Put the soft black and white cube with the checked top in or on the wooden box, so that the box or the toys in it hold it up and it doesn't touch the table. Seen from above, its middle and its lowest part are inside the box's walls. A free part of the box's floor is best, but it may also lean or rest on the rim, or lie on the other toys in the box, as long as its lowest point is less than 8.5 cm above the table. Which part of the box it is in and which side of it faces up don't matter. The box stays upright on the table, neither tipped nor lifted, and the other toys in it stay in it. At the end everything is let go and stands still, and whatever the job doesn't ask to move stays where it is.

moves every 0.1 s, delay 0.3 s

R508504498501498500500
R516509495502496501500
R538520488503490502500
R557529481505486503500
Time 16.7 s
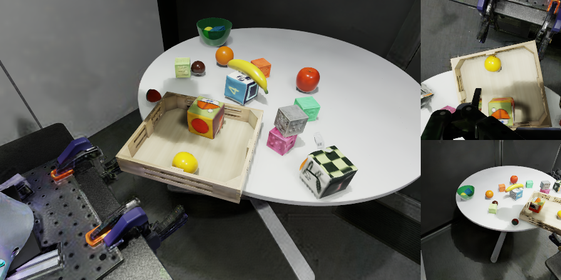C544 R470534368501594465415519549088e404436297

R574537475506482503500
R581541472506480504500
R583542472506478504500
R583541473506478504500
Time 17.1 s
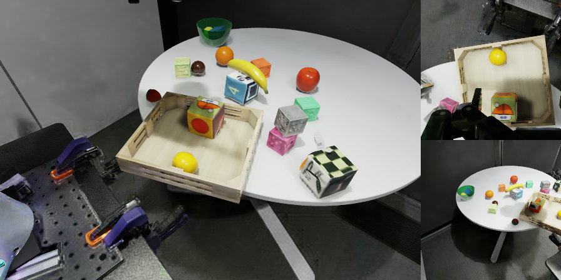C544 R482540365502595470410515540088e407436299

R582541474506477504500
R584540476506477503500
R585539477506477503500
R586540479506477504500
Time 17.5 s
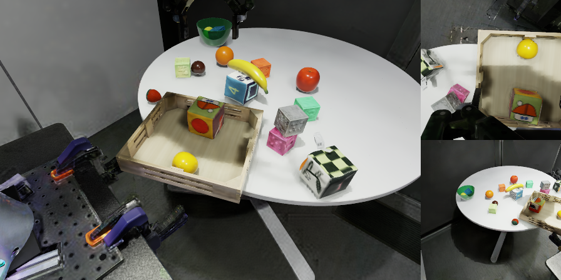C544 R508554356504598479402508519088e419437304

R585542481507478505500
R586545482507478505500
R585549482508478505500
R585553483508478504500
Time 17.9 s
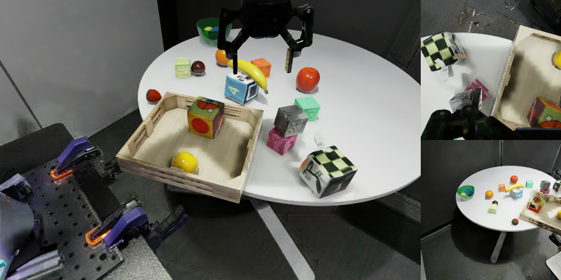C544 R531565348505599487400504497088e435442310

R579558485508478504500
R573563488508479504500
R557563495507483503500
R544561499505488502500
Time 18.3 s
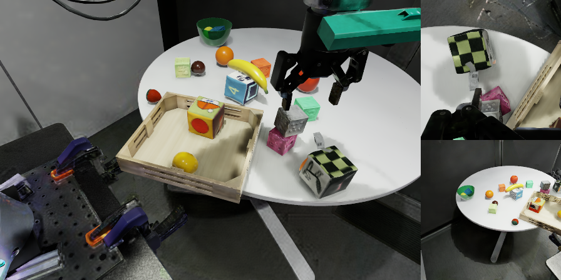C544 R553579340502600494403501477088e453453314

R529550504504492501500
R519540507503495501500
R512525508503497500500
R509514507503499500500
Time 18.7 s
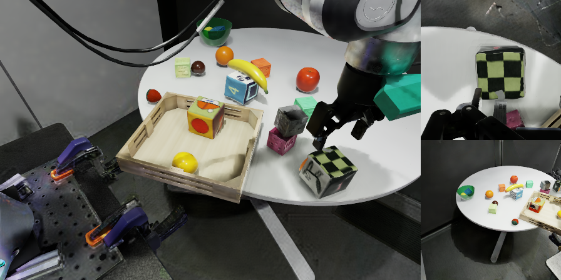C544 R564595337500600497406499466088e466463315

R506505505
R505501504
R504499503
R503499503
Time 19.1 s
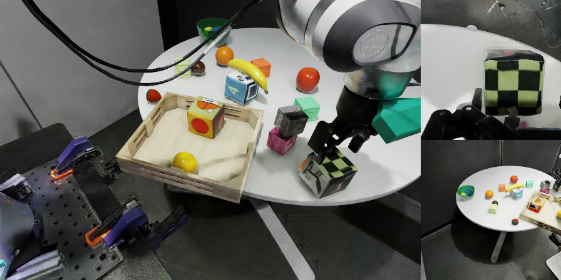C544 R566602338500600498407499464088e471469316

R503500503
R502500503
R502500502
R502501501
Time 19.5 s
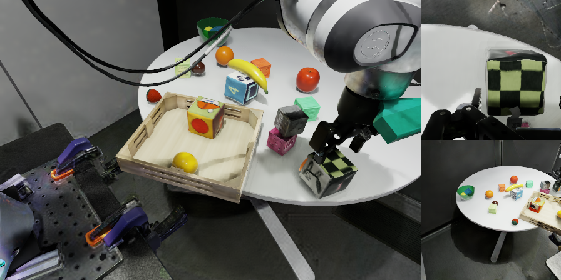C544 R566602339500600498407499465088e471469316

hold
hold
hold
hold
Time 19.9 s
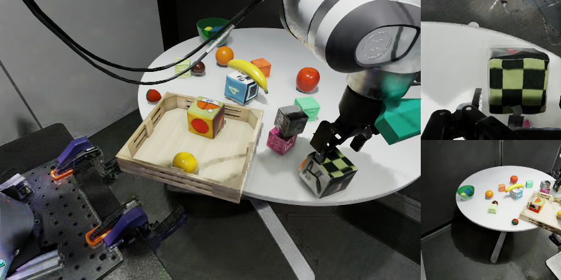C544 R567602339500600500407500464088e471470315

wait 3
R499501500500499500500
R499503500500498500500
R499506500
R499508500
R499513500
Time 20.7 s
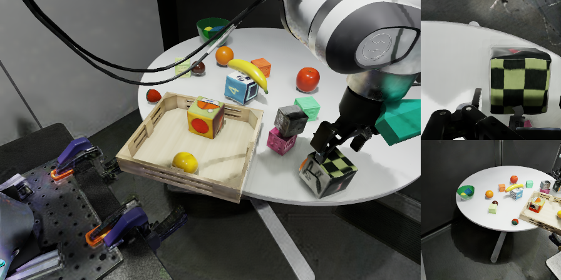C544 R567602339500600500407500463088e472470315

R500517500
R500523500
R500527500
R500526500
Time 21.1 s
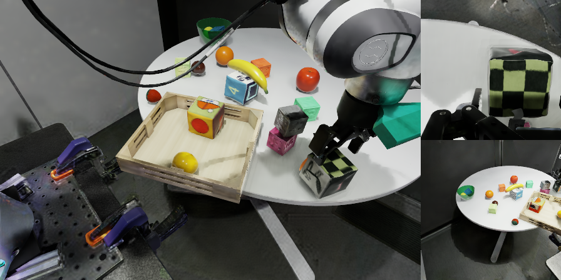C544 R566606339500600500407500463088e473472316

R500524499
R501517499
R501511500
R502505500
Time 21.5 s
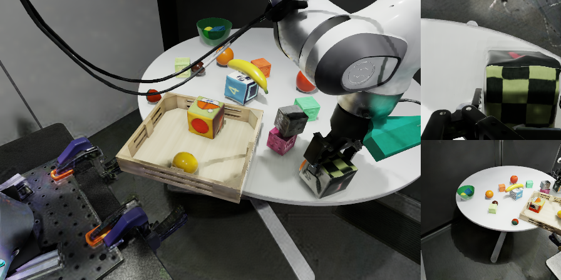C544 R565614339499600500407499463088e475475316

R501502500
R501499500500500500460
R501497500500500500460
R500497500500500500460
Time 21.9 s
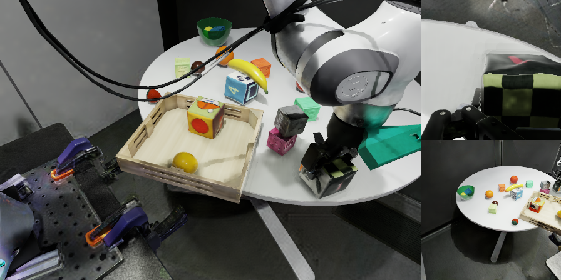C544 R566616339499600500407500463088e476477317

R500498500500500500460
R500499500500500500460
R500499500500500500460
R500492500500500500460
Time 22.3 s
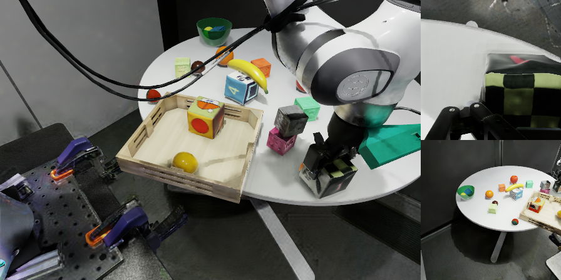C544 R566615339500600500407500463076e476477317

R500485500
R500465500
R498446499
R491424499499496501490
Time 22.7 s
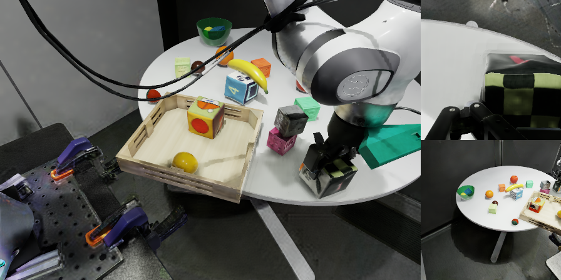C544 R566615339500600500407500463076e475476316

R485409499499493501490
R460416504499482502490
R436429508498473502490
R413457512497466502490
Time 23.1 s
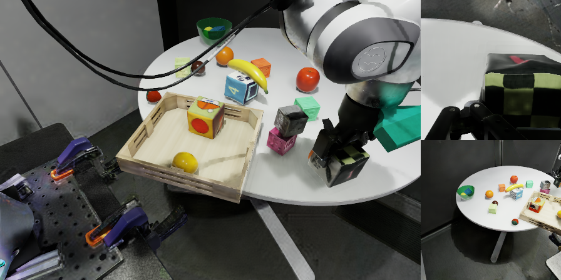C544 R569600341502600501408502461076e471469315

R399478515497463501490
R393492515497461501490
R394497514497461499490
R399497512497461498490
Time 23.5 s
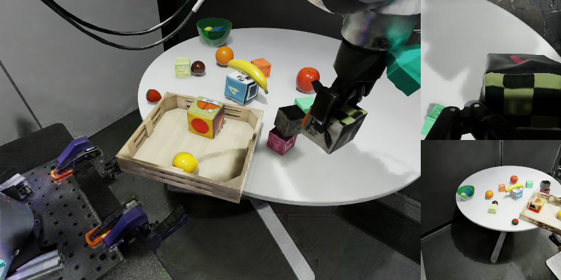C544 R554583348500600502423501436076e459456312

R403496511498462498490
R416501507498466497490
R429506504498471497490
R450512498498481497490
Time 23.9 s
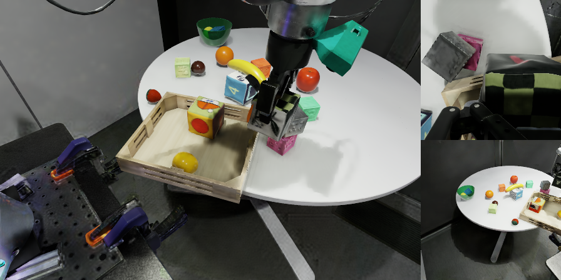C544 R526585356497600502453500411076e446447312

R467515495498488497490
R483512492499494498490
R491508492499497498490
R496504493
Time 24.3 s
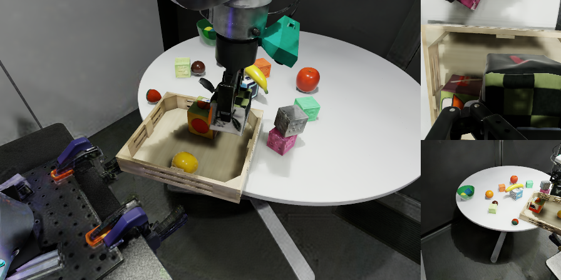C544 R508589360498600501476501403076e439443312

R498502494
R499501495
R499501495
R499501495
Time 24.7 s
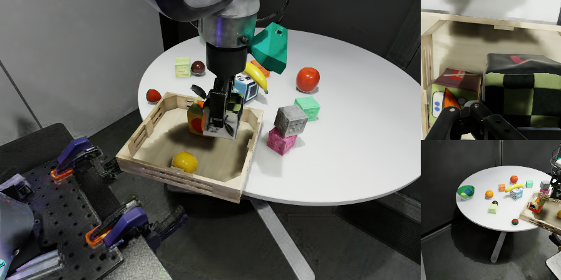C544 R507590359499600501477501403076e438443312

R499500495
R500499496
R500498498
R500498499
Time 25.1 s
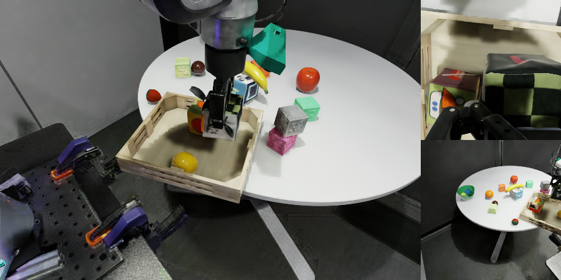C544 R507591359499600501478500402076e439443312

R499498500
R499498501
R499498501
R499498501
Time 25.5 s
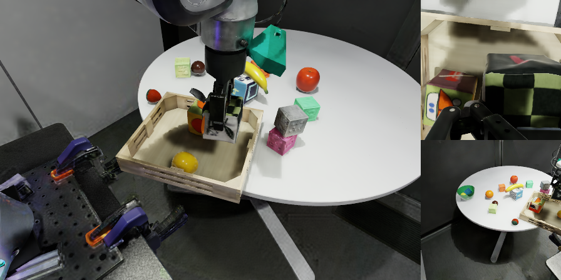C544 R507591358500600500478500402076e438443312

R499498500
hold
hold
hold
hold
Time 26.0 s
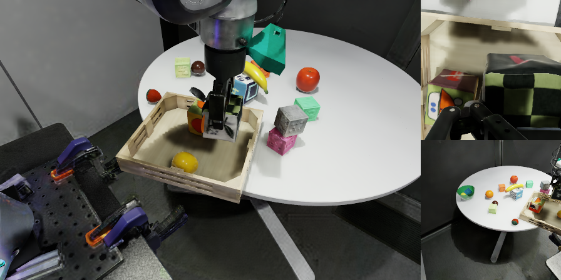C544 R507591358500600500478500403076e438443312

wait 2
R501508500
R501516501
R501531501
R502545503
R502552504
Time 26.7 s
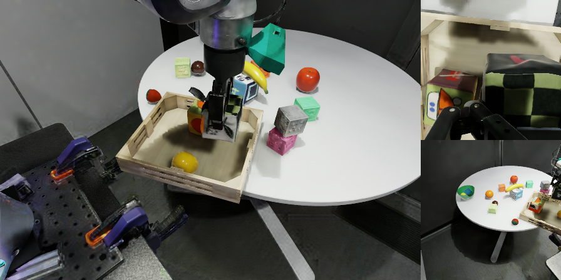C544 R506591357500600500478500403076e440444312

R503555504
R504548505
R506541506
R508531507
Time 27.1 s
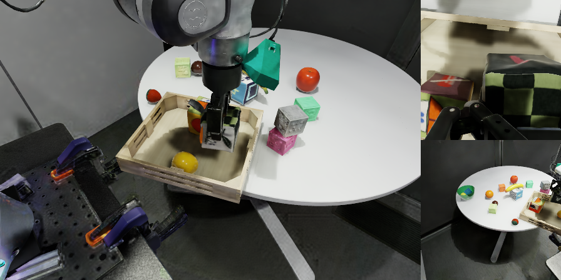C544 R505601357501600499478500402076e445447314

R508525507
R507518506
R507514505
R506511505
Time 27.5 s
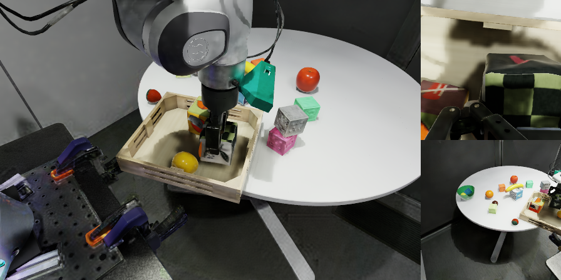C544 R505610357500600500478500403076e452452317

R506509505
R506509505
R505509504
R504508504
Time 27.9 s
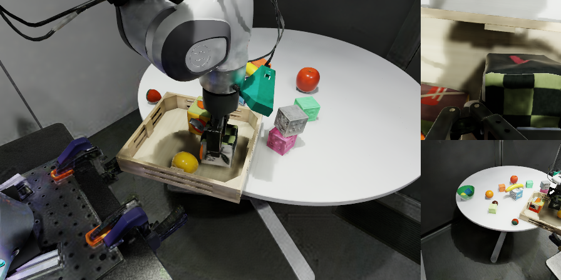C544 R506611357500600500478500403076e453453318

R503507502
R502504502
hold
hold
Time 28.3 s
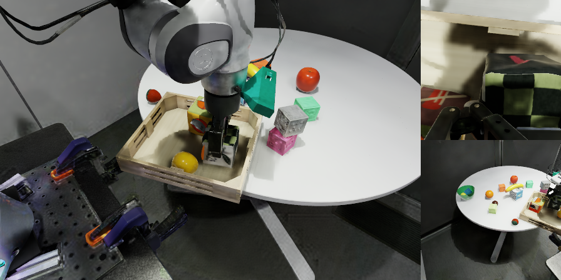C544 R507613358500600500478500403076e455454319

R499498499
R499498499
R499498499
R499498499
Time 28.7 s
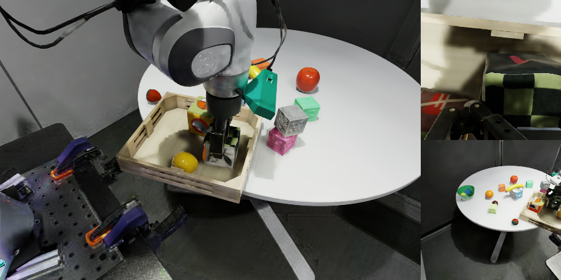C544 R507614358500600500478500403076e456455319

R499498499
R499498499
R499498499
R499498499
R499497499500500500514
R499497499500500500512
R499497499500500500512
R498497499500500500506
R498491499
R498486498
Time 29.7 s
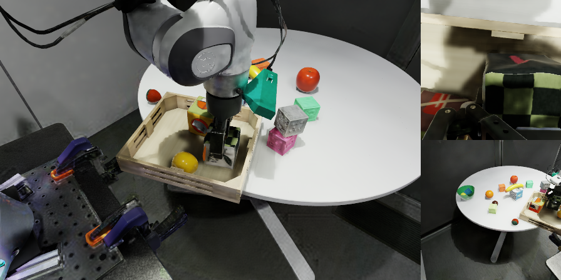C544 R507614358500600500478500403089e455455319

R498469499
R497454499
R496445499
R495441499
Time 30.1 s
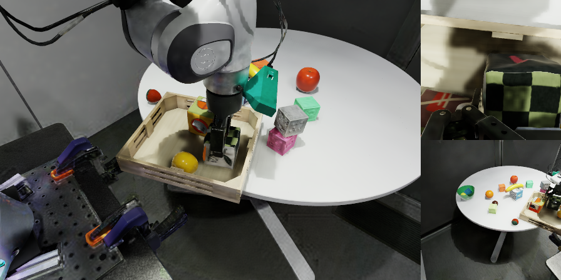C544 R508610358501600500478500403088e451452317

R493453498
R492465498
R492481498501498503500
R493493499501498503500
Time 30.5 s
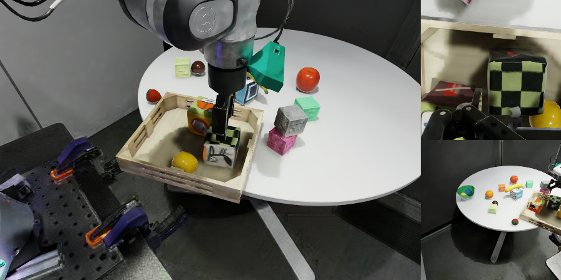C544 R509596359502600499476500403088e444447314

R494499500501498503500
R495501502501498503500
R496501502501498503500
R497501503501498503500
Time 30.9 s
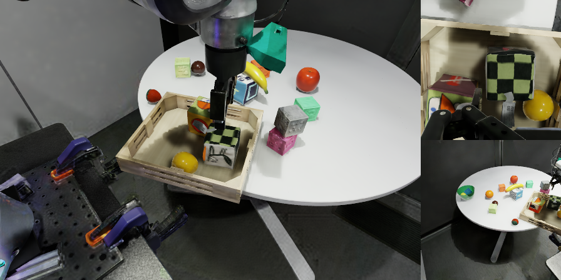C544 R508591358502600499476500403088e438443312

R498500503
R500500502
R501500502
R502500502
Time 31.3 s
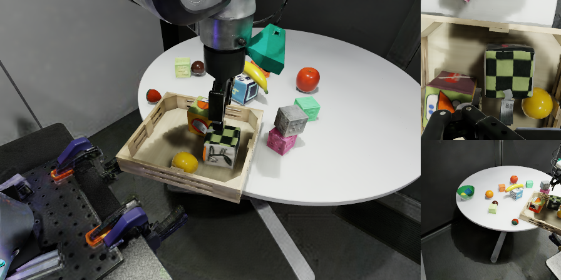C544 R507591358500600500478500402088e438443311

R502500502
R502500502
hold
hold
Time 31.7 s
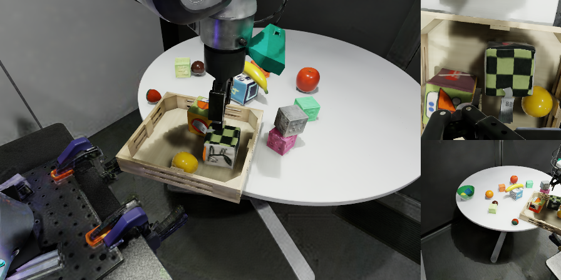C544 R507591358500600500478500402088e438443311

R500502500
R500502500
R500502500
R500502500
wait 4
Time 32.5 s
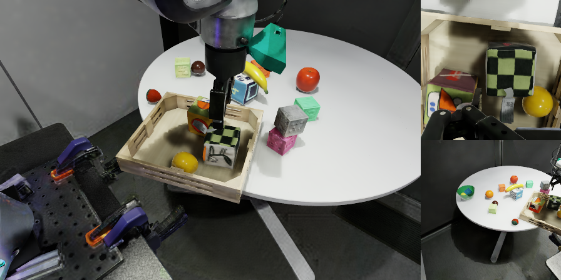C544 R507591358499600500478500402088e438443311

hold
hold
hold
hold
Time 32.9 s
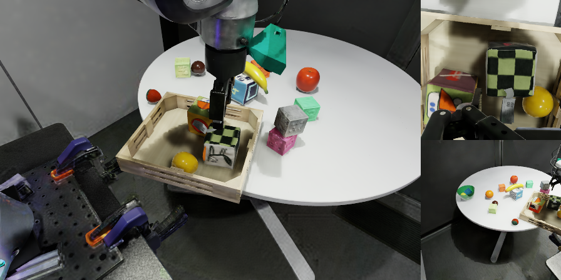C544 R507591358499600500478500402088e439443311

done
